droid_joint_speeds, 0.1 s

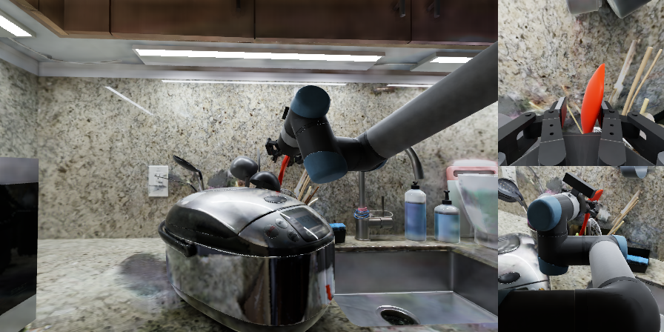R joints -209 -43 69 -181 -113 30, 815 -408 278, 54 -75 -39, -84 -45 -30, 36. Camera 516 296 253, 52 -86 1, -86 -52 0

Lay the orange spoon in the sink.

[0.00, 0.01, -0.02, 0.00, 0.00, 0.00, 0.58]
